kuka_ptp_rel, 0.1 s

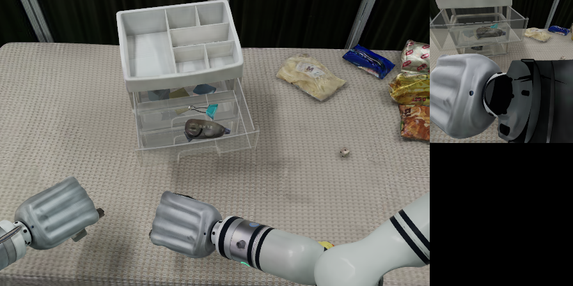R joints 62 -101 5 -109 -44 48 -94, 260 57 56, 0 0 -100, 15 99 0, 32, tips -22 101 113, -41 129 137, -36 84 80, -50 86 65, -64 81 48. L joints -44 -77 34 -114 74 83 69, 263 249 61, 10 10 -99, 69 -72 0, 24, tips -4 97 116, 16 119 144, 18 85 84, 34 85 74, 52 85 66. Camera 2 -1 712, 57 2 -82, 5 -100 1

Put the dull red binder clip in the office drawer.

R: PTP_REL {A1 0.18, A2 0.05, A3 0.10, A4 -0.03, A5 0.12, A6 0.05, A7 -0.01}
R: GRIP(23.6)
L: GRIP(15.7)
